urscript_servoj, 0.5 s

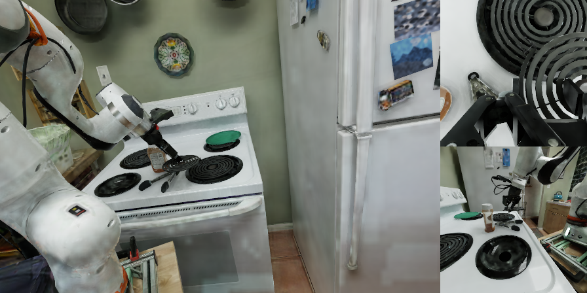R joints 38 -16 29 -150 -31 151 -103, 433 -235 104, 12 -46 -88, -96 -28 1, 53. Camera -426 -208 466, 90 -22 -38, -30 -94 -16
servoj([0.6687, -0.2855, 0.5141, -2.6106, -0.5474, 2.6286, -1.8051])
rq_move(101)

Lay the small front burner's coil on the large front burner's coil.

servoj([0.5155, 0.1020, 0.4293, -2.3466, -0.9318, 2.8057, -1.8510])
rq_move(218)
